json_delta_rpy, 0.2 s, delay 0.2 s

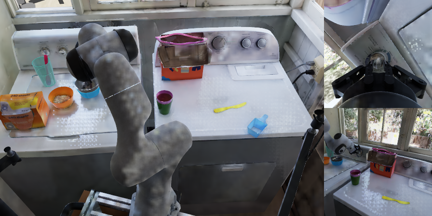R 691 416 135, 78 25 -58, -62 43 -65, 31. Camera -413 -142 959, 66 18 -73, 25 -97 -1

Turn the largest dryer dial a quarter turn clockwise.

{"arm": {"position": {"x": -12.4, "y": -7.1, "z": 30.7}, "rotation": {"roll": -0.3, "pitch": 4.7, "yaw": -0.4}, "grip": 0.88}}
